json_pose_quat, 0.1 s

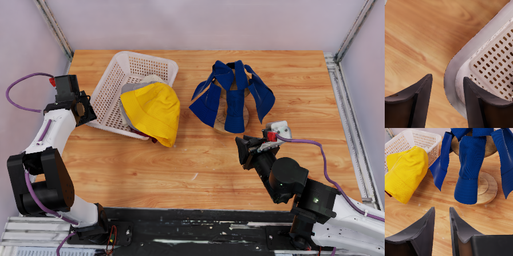R 208 -114 261, 92 38 -9, 36 -91 -17, 19. L 358 407 107, 53 32 -78, 50 -87 -2, 41. Camera -161 -6 962, 50 3 -87, 3 -100 -2
{"right": {"position": [0.208, -0.114, 0.261], "rotation": [0.190, -0.733, -0.080, -0.648], "gripper": 0.019}, "left": {"position": [0.358, 0.407, 0.107], "rotation": [0.093, -0.913, -0.239, -0.316], "gripper": 0.041}}

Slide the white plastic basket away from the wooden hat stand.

{"right": {"rotation": [0.190, -0.733, -0.080, -0.649], "gripper": 0.020}, "left": {"position": [0.356, 0.406, 0.104], "rotation": [0.082, -0.917, -0.243, -0.305], "gripper": 0.042}}
